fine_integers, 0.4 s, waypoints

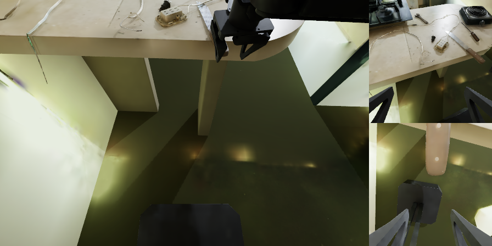R 555 -84 47, 15 3 -99, 17 -99 -1, 59. L 538 263 266, 76 -32 -57, -38 -92 0, 99. Base. Camera 216 24 304, 51 1 -86, 0 -100 -1
55511,-8443,4714,-31041,-2614,-2317,5853,53760,26268,26560,25791,-5142,13564,9936,0,0,0

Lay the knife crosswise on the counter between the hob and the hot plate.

55450,-8477,4711,-31041,-2636,-2534,5795,53773,26236,26564,25737,-5177,13575,9936,1879,212,0
